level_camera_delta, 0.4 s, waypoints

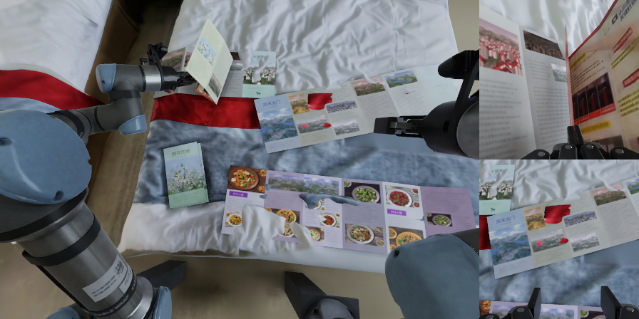R 288 405 187, -1 90 44, 100 4 -6, 60. L -159 657 506, 73 55 40, 67 -71 -23, 2. Camera 738, -4 96 29, 100 4 0

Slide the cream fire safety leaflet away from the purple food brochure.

R480619600494501509467 L491500632500485500498
